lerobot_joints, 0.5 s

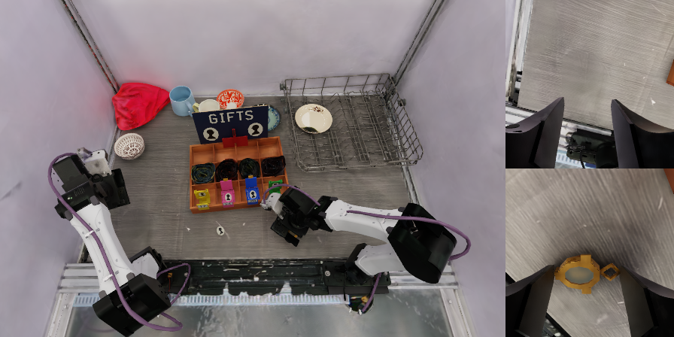R joints 49 76 31 -23 -4 -10, 144 -121 21, 19 34 -92, 87 -49 0, 69. L joints 34 53 55 -59 10 16, 184 406 195, 55 16 -82, 27 -96 -1, 48. Camera -167 -5 978, 50 1 -87, -1 -100 -2
{"right_j1.pos": 49.4, "right_j2.pos": 75.7, "right_j3.pos": 31.2, "right_j4.pos": -23.2, "right_j5.pos": -3.7, "right_j6.pos": -9.8, "right_grip.pos": 81, "left_j1.pos": 34.0, "left_j2.pos": 52.8, "left_j3.pos": 55.5, "left_j4.pos": -58.7, "left_j5.pos": 10.5, "left_j6.pos": 16.5, "left_grip.pos": 57}

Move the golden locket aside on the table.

{"right_j1.pos": 49.1, "right_j2.pos": 76.5, "right_j3.pos": 30.4, "right_j4.pos": -20.8, "right_j5.pos": -4.3, "right_j6.pos": -9.9, "right_grip.pos": 32, "left_j1.pos": 34.0, "left_j2.pos": 52.8, "left_j3.pos": 55.5, "left_j4.pos": -58.7, "left_j5.pos": 10.5, "left_j6.pos": 16.5, "left_grip.pos": 57}
